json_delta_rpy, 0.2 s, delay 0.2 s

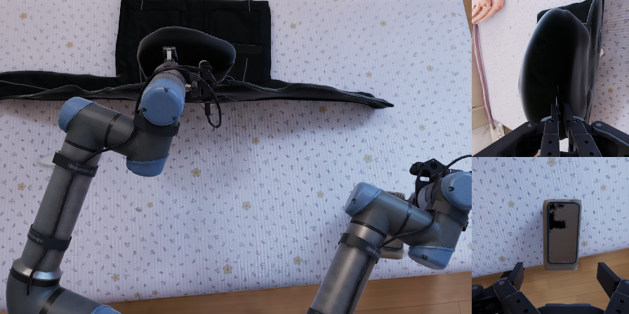R 347 -683 328, 0 0 -100, -21 -98 0, 87. L 720 -125 484, 61 -1 -79, -79 2 -61, 9. Camera 221 -215 1497, 25 -4 -97, -8 -100 2

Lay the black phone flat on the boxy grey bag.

{"right": {"grip": 1.00}, "left": {"position": {"x": -9.6, "y": -0.1, "z": -4.8}, "rotation": {"roll": 0.3, "pitch": 1.5, "yaw": 0.1}, "grip": 0.00}}
